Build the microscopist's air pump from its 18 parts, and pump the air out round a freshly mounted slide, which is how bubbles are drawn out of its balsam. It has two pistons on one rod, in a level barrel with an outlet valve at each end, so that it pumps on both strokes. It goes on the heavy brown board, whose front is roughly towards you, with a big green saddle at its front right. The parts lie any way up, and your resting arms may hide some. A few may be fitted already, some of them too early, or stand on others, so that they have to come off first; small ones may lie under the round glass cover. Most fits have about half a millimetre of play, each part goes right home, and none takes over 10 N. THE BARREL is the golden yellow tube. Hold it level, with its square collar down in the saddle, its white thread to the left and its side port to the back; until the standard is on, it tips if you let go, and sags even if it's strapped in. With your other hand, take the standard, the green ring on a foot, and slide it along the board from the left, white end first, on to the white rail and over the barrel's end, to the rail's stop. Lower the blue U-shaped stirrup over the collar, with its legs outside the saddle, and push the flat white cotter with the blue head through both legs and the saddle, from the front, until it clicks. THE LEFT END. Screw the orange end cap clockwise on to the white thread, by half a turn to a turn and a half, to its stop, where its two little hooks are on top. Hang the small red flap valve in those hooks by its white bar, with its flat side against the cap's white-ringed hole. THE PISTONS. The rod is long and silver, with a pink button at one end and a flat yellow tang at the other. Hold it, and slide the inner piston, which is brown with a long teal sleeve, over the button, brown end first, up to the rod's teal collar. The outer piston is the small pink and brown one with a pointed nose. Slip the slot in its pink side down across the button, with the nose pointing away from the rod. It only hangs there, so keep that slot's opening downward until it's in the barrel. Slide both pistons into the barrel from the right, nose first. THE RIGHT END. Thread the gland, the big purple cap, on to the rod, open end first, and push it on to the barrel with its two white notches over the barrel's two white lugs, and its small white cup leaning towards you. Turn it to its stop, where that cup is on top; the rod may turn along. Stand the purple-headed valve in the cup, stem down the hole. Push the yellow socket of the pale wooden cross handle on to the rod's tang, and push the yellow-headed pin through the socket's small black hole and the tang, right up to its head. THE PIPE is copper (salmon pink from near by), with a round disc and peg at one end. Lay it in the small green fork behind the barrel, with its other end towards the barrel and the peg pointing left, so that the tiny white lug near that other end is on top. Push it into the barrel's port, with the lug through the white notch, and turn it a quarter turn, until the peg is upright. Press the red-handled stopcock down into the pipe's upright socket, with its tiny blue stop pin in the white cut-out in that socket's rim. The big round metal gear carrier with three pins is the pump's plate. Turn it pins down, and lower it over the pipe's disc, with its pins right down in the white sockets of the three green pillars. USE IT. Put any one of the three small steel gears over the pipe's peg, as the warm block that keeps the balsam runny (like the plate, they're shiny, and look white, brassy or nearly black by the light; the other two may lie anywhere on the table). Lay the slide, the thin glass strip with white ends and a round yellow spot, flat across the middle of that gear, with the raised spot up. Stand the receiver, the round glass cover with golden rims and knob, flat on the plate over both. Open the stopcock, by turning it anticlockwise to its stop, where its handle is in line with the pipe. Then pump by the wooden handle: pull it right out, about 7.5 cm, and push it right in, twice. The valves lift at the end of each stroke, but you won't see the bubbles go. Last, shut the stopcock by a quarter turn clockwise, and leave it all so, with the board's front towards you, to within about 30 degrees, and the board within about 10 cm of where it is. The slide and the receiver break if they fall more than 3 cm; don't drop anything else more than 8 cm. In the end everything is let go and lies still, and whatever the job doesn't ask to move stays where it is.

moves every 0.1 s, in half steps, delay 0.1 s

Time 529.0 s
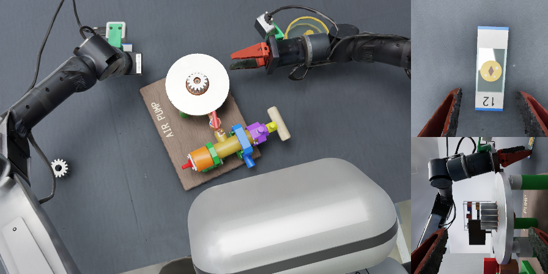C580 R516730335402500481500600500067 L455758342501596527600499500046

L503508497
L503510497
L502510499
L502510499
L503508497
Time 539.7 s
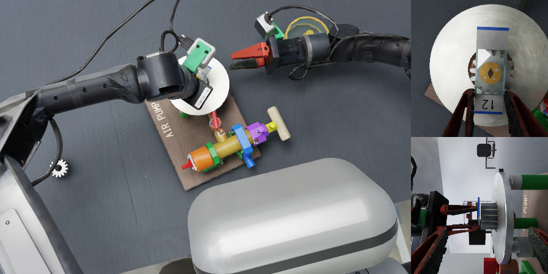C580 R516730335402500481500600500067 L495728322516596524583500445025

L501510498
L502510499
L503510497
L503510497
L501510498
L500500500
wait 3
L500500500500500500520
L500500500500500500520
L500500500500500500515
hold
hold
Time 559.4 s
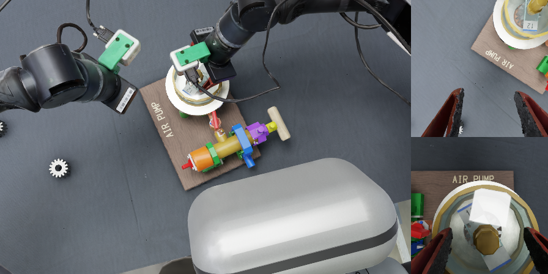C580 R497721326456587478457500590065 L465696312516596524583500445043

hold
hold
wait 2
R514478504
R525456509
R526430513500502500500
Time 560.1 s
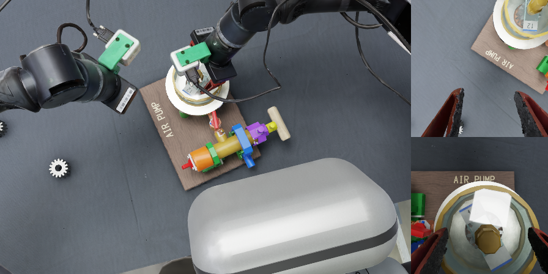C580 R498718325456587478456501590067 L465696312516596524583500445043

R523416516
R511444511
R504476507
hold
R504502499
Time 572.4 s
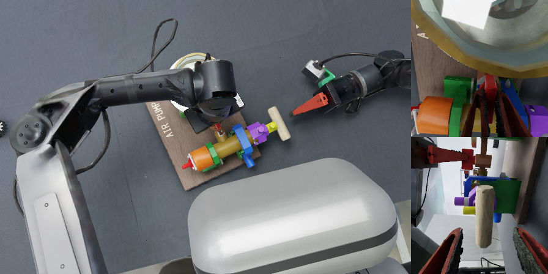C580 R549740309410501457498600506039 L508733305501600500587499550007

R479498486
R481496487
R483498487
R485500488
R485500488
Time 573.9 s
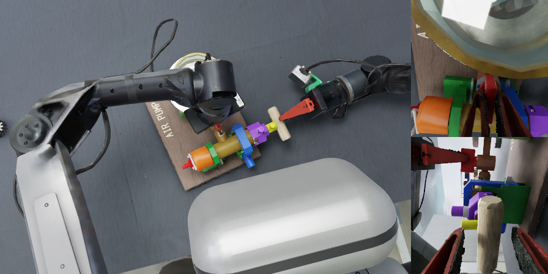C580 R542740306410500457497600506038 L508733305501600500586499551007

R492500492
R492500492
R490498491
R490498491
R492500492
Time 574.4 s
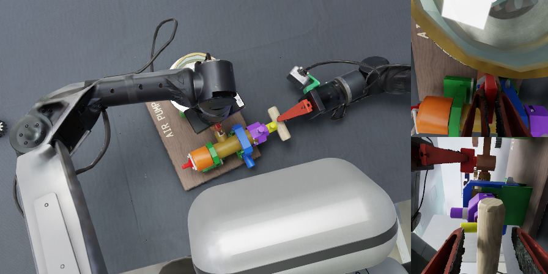C580 R541740305410500457497600506038 L508733305501600500586499551007

R492500492
R492500492
R492500492
R494500492
R496500493
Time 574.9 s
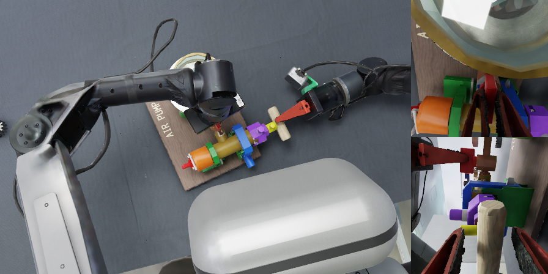C580 R540740305410500457497600506038 L508733305501600500586499551007

R498500493
R496500493
R497500495
hold
hold
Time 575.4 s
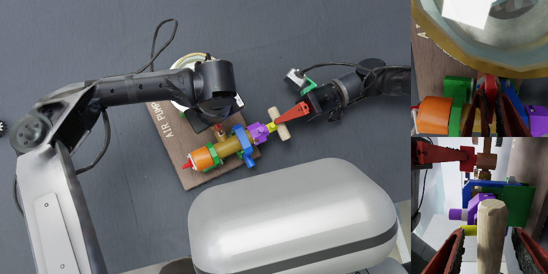C580 R540740304410500456497600506038 L508733305501600500586499551007

R500500500500500500462
R500500500500500500462
R500500500500500500477
R500498500500500500482
R500498500500500500482
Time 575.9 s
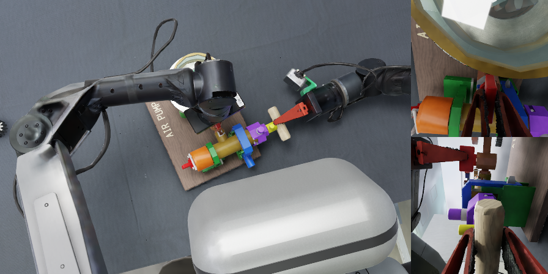C580 R540740304410500456497600506019 L508733305501600500586499551007

R500498500500500500482
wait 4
R507500504
R514500508
R520500511
R522500512
R526500513
R529500516
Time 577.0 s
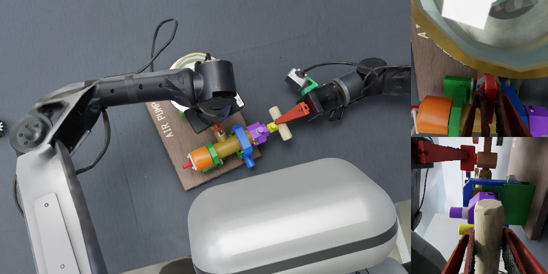C580 R541740305410499456497600505019 L508733305501600500586499551007

R533500517
R537500518
R537500518
R533500517
R533500517
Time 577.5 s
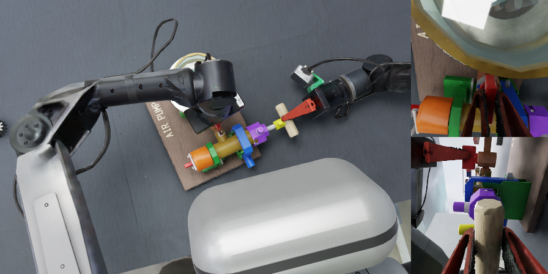C580 R545740306411499455497600505019 L508733305501600500586499551007

R535500517
R537500518
R539502518
R533502517
R533500517
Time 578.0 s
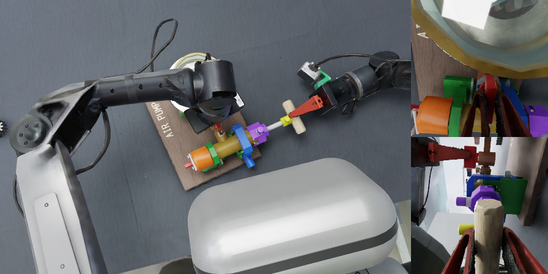C580 R549740308411499455497600504020 L508733305501600500586499551007

R533500517
R533500517
R531500516
R531500516
R531500516
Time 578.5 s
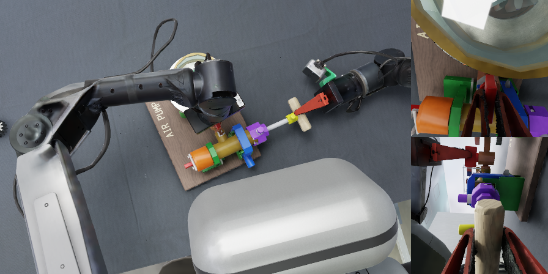C580 R551740310411499455497600504020 L508733305501600500586499551007

R527502513
R527502513
R527500513
R527500513
R527500513
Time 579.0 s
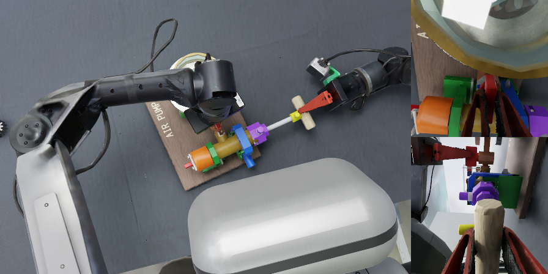C580 R553740311411499455496600504020 L508733305501600500586499551007

R527500513
R526500513
R524500512
R524500512
R526500513
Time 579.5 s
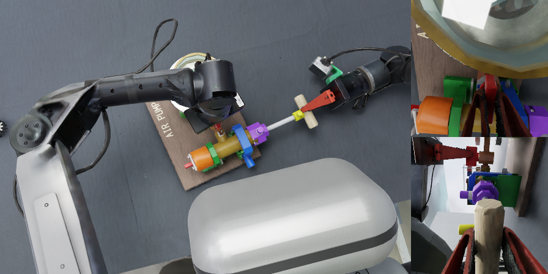C580 R555740311411499455496600504020 L508733305501600500586499551007

R526500513
R526500513
R524500512
R526500513
R526500513
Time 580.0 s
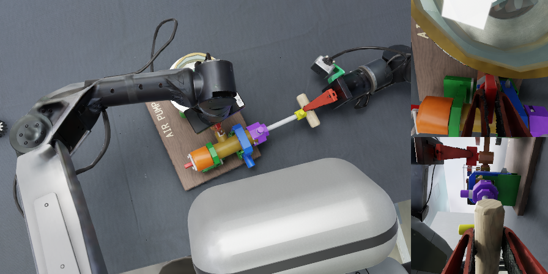C580 R556740312411499455496600504020 L508733305501600500586499551007

R526500513
R522500512
R520500511
R520500511
R520500511
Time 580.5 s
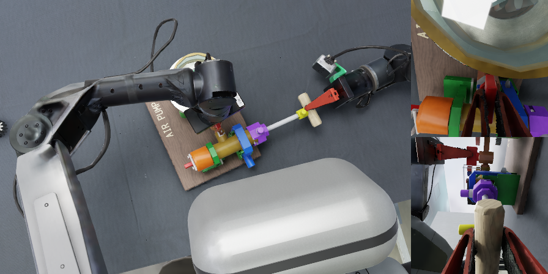C580 R557740312411499455497600504020 L508733305501600500586499551007

R514500508
R511502507
R509502506
R511502507
R511502507
R503502503
R496502499
R489502495
R484502492
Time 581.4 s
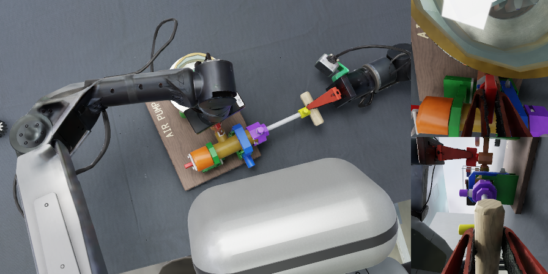C580 R558740313410500456497600505020 L508733305501600500586499551007

R480502489500498500490
R475502485
R473500485
R469500484
R467500483
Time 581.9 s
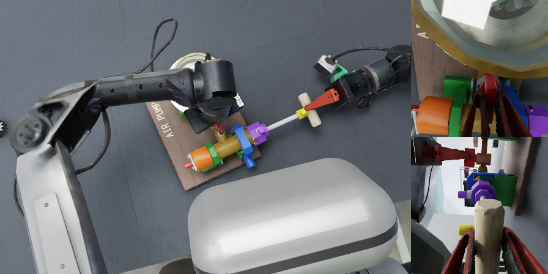C580 R556740312410501457498600506020 L508733305501600500586499551007

R465500483
R462500480
R464500480
R462500480
R460500479
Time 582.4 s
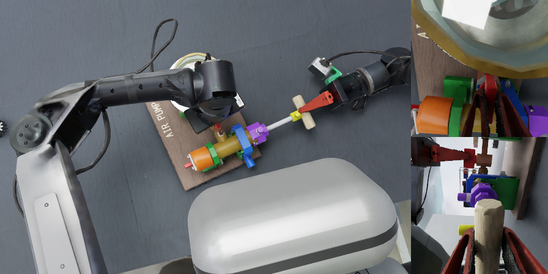C580 R553740311410502457499600507020 L508733305501600500586499551007

R458500479
R457502476
R461500477
R462500480
R462500480
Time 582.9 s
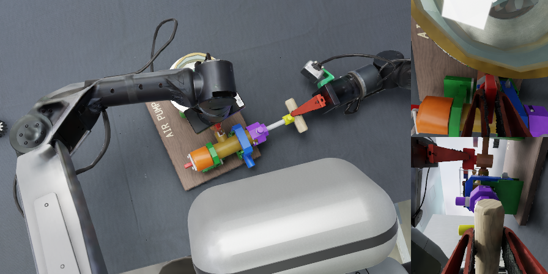C580 R549740309410502457498600507020 L508733305501600500586499551007

R461500477
R462500480
R464502480
R466500481
R468500481
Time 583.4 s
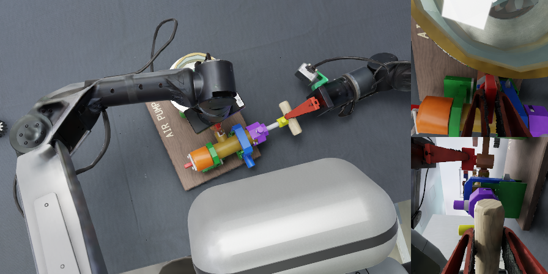C580 R545740307410501457498600507020 L508733305501600500586499551007

R472500482
R470500482
R470500482
R470500482
R471500484
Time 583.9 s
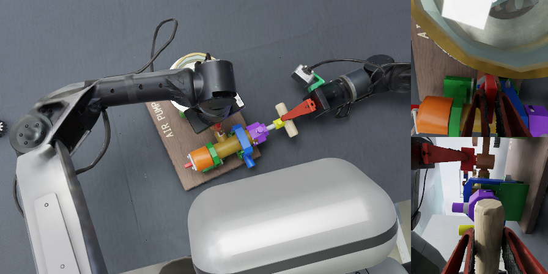C580 R543740306410501457498600507020 L508733305501600500586499551007

R471500484
R472500482
R472500482
R473500485
R473500485
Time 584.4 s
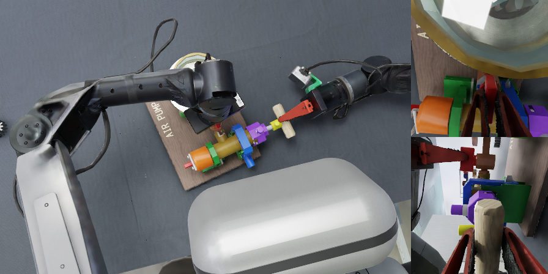C580 R542740306410501457498600507020 L508733305501600500586499551007

R474500483
R473500485
R473500485
R474500483
R474500483
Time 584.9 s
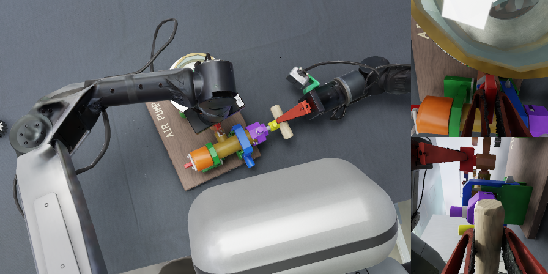C580 R541740305410501457498600507020 L508733305501600500586499551007

R475500485
R475500485
R477500486
R479500486
R479500486
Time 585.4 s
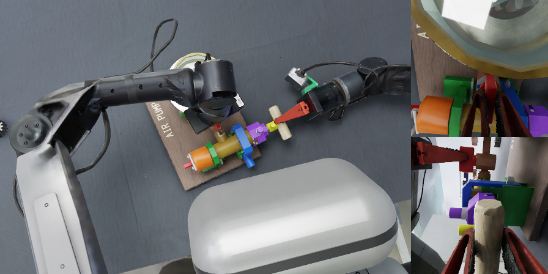C580 R540740305410501456498600507020 L508733305501600500586499551007

R479500486
R484500490
R486500490
R486500490
R493500494
R501500498499500502490
R506500502
R513500507
R518500511
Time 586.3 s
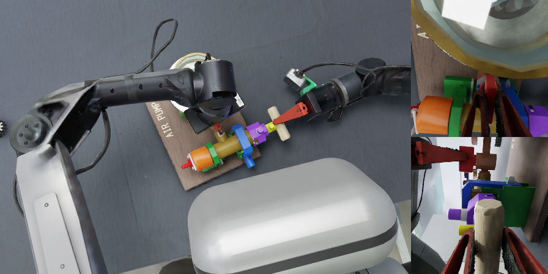C580 R540740304410501456498600506020 L508733305501600500586499551007

R522500512
R523500514
R523500514
R527500515
R531500516
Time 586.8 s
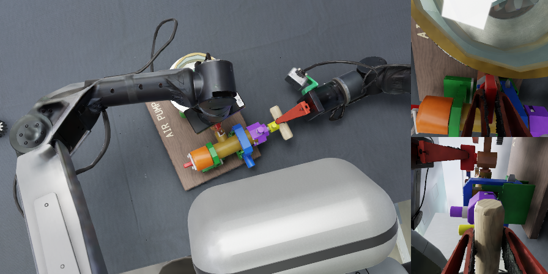C580 R541740305411499455497600505020 L508733305501600500586499551007

R535500517
R539500518
R537500518
R537500518
R536498520
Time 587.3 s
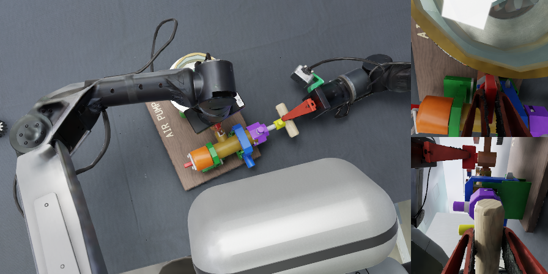C580 R545740307411499455496600504020 L508733305501600500586499551007

R538500520
R540498521
R535498517
R535498517
R535498517
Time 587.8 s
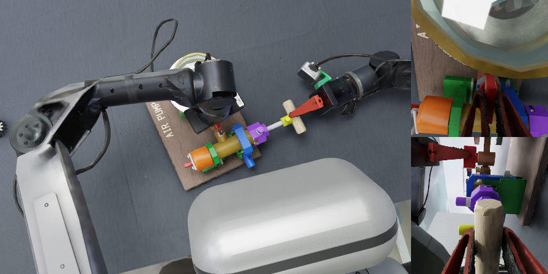C580 R548740308411499455496600504020 L508733305501600500586499551007

R537500518
R535500517
R533498517
R533498517
R531498516
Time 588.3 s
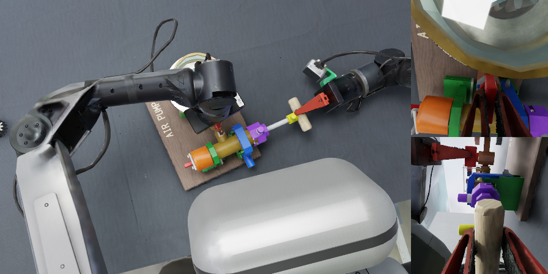C580 R552740310411499455496600504020 L508733305501600500586499551007

R529498516
R527500515
R527500515
R527500513
R526498513
